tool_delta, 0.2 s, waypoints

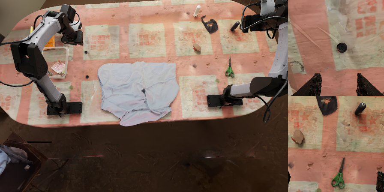R 486 699 514, -2 89 46, 100 -1 6, 94. L -391 906 555, 3 100 9, 100 -2 -6, 38. Camera 1010, -1 97 25, 100 1 0

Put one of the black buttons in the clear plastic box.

L501505522501499499499
